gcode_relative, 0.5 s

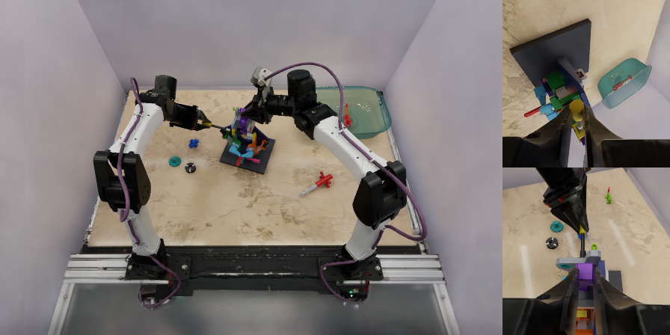R 409 29 289, 31 92 -25, 95 -31 3, 16. L 448 168 174, 39 -40 -83, 82 -26 51, 13. Camera -155 12 954, 48 0 -87, 0 -100 0

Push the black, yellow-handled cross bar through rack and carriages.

T1 G91 G1 X0.0 Y0.0 Z0.0 A0.0 B0.0 C0.0 S0.0
T2 G91 G1 X-3.6 Y-10.8 Z0.0 A0.0 B0.0 C0.0 S0.0
